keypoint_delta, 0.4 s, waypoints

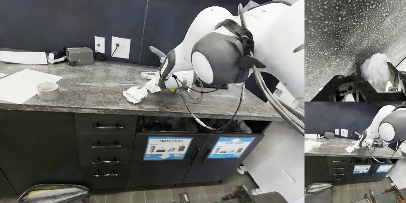R 219 400 870, 15 77 62, -70 -36 62, 45. Camera 432, 10 54 84, 98 -18 0

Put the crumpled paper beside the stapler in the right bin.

R500460501472486524527515474
